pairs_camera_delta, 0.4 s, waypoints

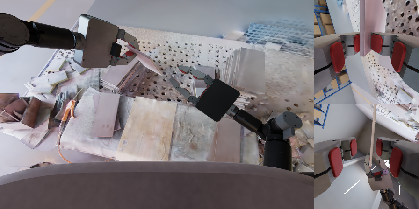R 87 -136 674, -75 -58 32, -58 81 10, 50. L -98 -237 652, 46 -22 86, -40 81 42, 13. Base. Camera 805, -1 -47 -88

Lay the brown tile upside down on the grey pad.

R: rotation rx=+0.0 ry=+0.0 rz=+0.1 grip=+2 | L: position x=+46 y=+9 z=-29 rotation rx=-2.0 ry=+0.7 rz=+4.1 grip=-1 | base forward=+0 left=+0 turn_left=-0.1
